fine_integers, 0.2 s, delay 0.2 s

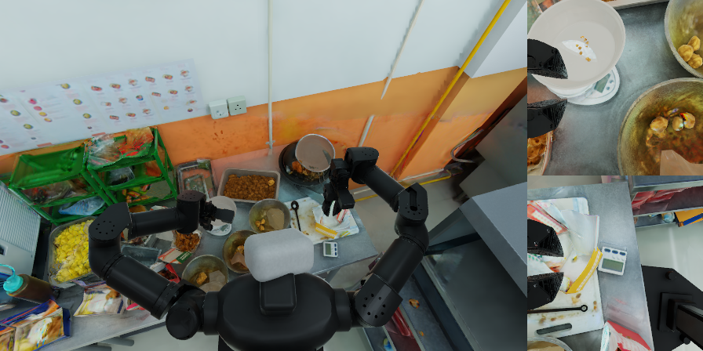R 410 -260 194, -22 -2 -97, -10 99 0, 19. L 418 258 111, 16 -4 -99, -95 25 -16, 25. Camera -114 29 1268, 56 -1 -83, -2 -100 -1
41021,-25986,19419,1484,-29103,108,1926,41833,25785,11135,-18498,24073,-1981,2485

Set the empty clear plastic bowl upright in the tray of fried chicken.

41024,-25991,19425,1464,-29100,94,1950,42317,25636,7867,-18490,24108,-1962,2436
